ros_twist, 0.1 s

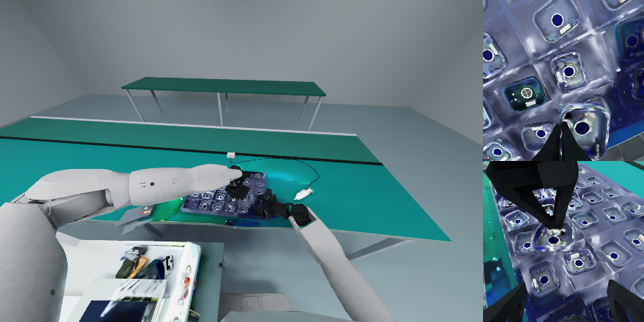R 495 -15 96, 48 78 -40, 85 -53 -1, 66. L 531 69 94, 14 -10 -99, -53 -85 1, 2. Base. Camera 158 59 715, 72 0 -70, 0 -100 0

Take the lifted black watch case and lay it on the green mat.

right_twist: {linear: {x: 0.008, y: 0.003, z: 0.002}, angular: {x: 0.00, y: 0.00, z: 0.00}}
right_gripper: {position: 0.067}
left_twist: {linear: {x: 0.001, y: -0.028, z: 0.000}, angular: {x: 0.01, y: -0.01, z: 0.04}}
left_gripper: {position: 0.000}
cmd_vel: {linear: {x: 0.000, y: 0.000}, angular: {z: 0.00}}
